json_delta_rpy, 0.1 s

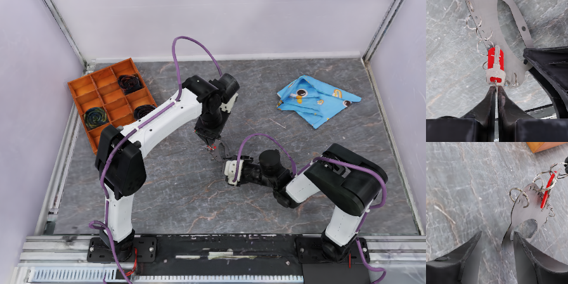R 252 1 52, 36 89 -28, 84 -19 50, 36. L 295 44 137, 18 -8 -98, -43 -90 -1, 2. Camera -164 2 955, 49 4 -87, 1 -100 -4

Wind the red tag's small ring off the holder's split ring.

{"right": {"position": {"x": 1.6, "y": 1.0, "z": 4.1}, "rotation": {"roll": 0.5, "pitch": -0.6, "yaw": 0.0}}, "left": {"grip": 0.00}}
